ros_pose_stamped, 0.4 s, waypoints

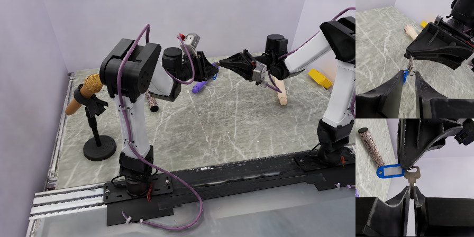R 339 -44 198, -3 100 -2, 4 3 100, 6. L 323 -2 192, 50 -87 3, -81 -46 36, 19. Camera -489 273 687, 75 -13 -65, -18 -98 -1
right_pose: {position: {x: 0.3387, y: -0.0435, z: 0.1978}, orientation: {x: -0.003, y: -0.716, z: -0.698, w: 0.024}}
right_gripper: {position: 0.0064}
left_pose: {position: {x: 0.3234, y: -0.0016, z: 0.1916}, orientation: {x: 0.657, y: -0.231, z: 0.545, w: 0.467}}
left_gripper: {position: 0.0190}

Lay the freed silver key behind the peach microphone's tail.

right_pose: {position: {x: 0.3386, y: -0.0435, z: 0.1977}, orientation: {x: -0.002, y: -0.715, z: -0.699, w: 0.032}}
right_gripper: {position: 0.0000}
left_pose: {position: {x: 0.3229, y: 0.0016, z: 0.1838}, orientation: {x: 0.633, y: -0.307, z: 0.588, w: 0.398}}
left_gripper: {position: 0.0140}
